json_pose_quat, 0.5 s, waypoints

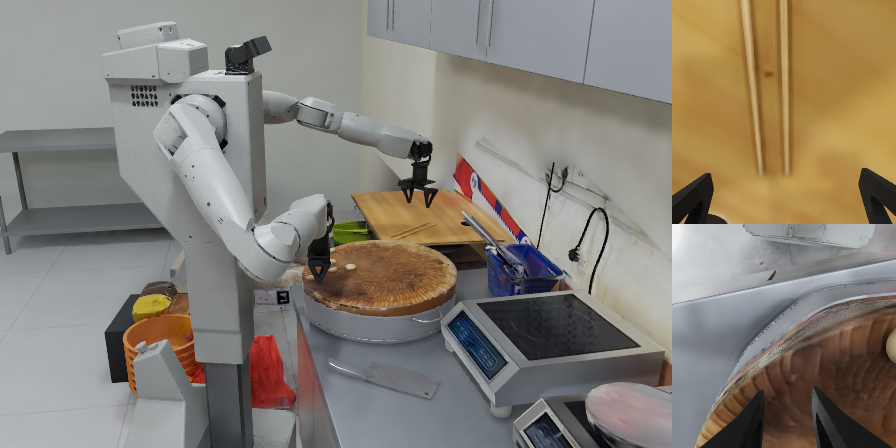R 319 -52 165, -2 -2 -100, -13 99 -1, 30. L 617 593 201, 0 -3 -100, -76 65 -2, 89. Camera 563 -1684 935, -11 93 -34, 99 12 0
{"right": {"position": [0.319, -0.052, 0.165], "rotation": [0.010, 0.066, -0.998, 0.008], "gripper": 0.030}, "left": {"position": [0.617, 0.593, 0.201], "rotation": [0.009, 0.419, -0.908, 0.014], "gripper": 0.089}}

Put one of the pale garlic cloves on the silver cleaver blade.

{"right": {"position": [0.292, 0.024, 0.167], "rotation": [-0.002, 0.094, -0.996, -0.003], "gripper": 0.029}, "left": {"position": [0.617, 0.593, 0.202], "rotation": [0.009, 0.419, -0.908, 0.013], "gripper": 0.090}}
